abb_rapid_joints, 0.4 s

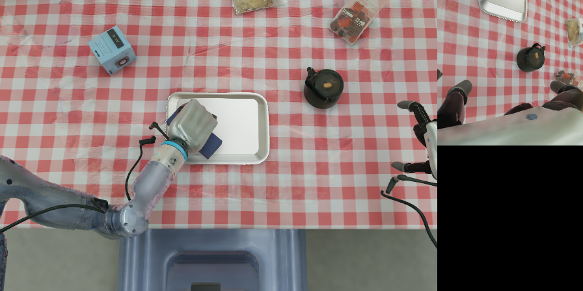R joints 7 -65 3 -96 -90 84 -3, 324 -359 205, 38 44 -82, 90 3 43, 99, tips 1 73 139, -8 161 142, -16 91 88, -32 91 75, -50 89 66. L joints -58 -106 -11 -93 30 63 90, 371 39 39, 0 0 -100, 76 -65 0, 43, tips 10 91 118, 28 128 141, 27 87 81, 43 82 71, 59 85 60. Camera 156 -7 862, 22 -1 -98, 0 -100 2
T_ROB_R: MoveAbsJ [7.4,-65.5,2.7,-96.3,-90.2,83.8,-2.6], vmax, fine, tool0;
T_ROB_R: g_MoveTo 99.0;
T_ROB_R: Set_thumb [1.2,72.9,138.7];
T_ROB_R: Set_index [-8.4,160.9,141.8];
T_ROB_R: Set_middle [-16.2,90.9,88.4];
T_ROB_R: Set_ring [-32.1,90.9,74.6];
T_ROB_R: Set_little [-49.9,89.0,66.2];
T_ROB_L: MoveAbsJ [-58.1,-106.4,-11.1,-92.8,29.6,63.5,89.9], vmax, fine, tool0;
T_ROB_L: g_MoveTo 43.1;
T_ROB_L: Set_thumb [9.9,90.7,118.3];
T_ROB_L: Set_index [28.3,127.6,140.6];
T_ROB_L: Set_middle [27.2,87.3,81.2];
T_ROB_L: Set_ring [43.1,82.0,70.9];
T_ROB_L: Set_little [58.6,85.1,60.3];

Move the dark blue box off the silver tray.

T_ROB_L: MoveAbsJ [-59.8,-102.4,-13.1,-100.0,25.9,66.2,92.9], vmax, fine, tool0;
T_ROB_L: g_MoveTo 0.0;
